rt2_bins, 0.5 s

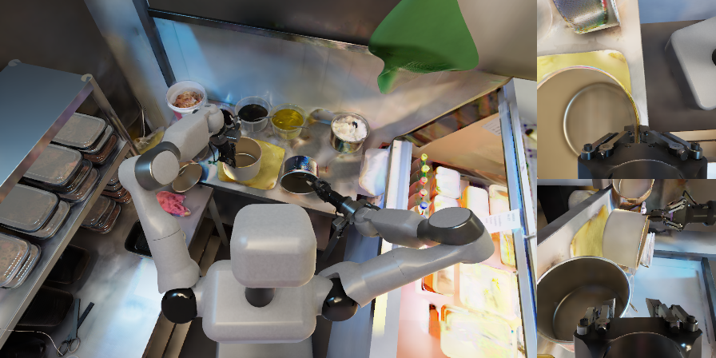R 466 -189 182, 74 62 -24, 11 25 96, 43. L 550 110 152, -4 -20 -98, -94 33 -3, 5. Camera -148 -21 1243, 50 -1 -86, -2 -100 0

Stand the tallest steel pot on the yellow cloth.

0 128 128 128 128 128 128 127 145 115 109 128 130 125 255
